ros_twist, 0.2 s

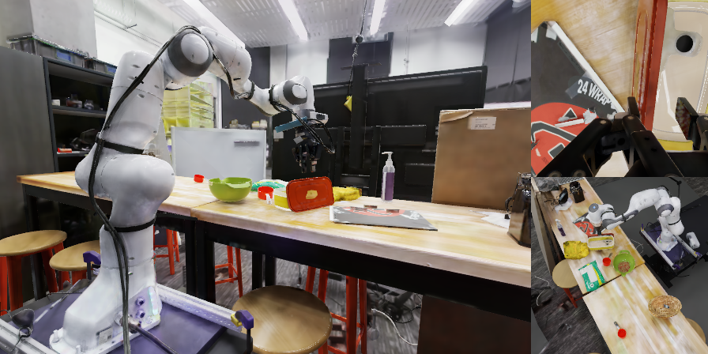R 561 -267 143, -11 -14 -98, 43 89 -18, 40. Camera -387 -553 239, 89 44 -13, 44 -90 1

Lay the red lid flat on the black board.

twist: {linear: {x: -0.009, y: -0.020, z: -0.088}, angular: {x: -0.01, y: 0.02, z: 0.00}}
gripper: {position: 0.040}
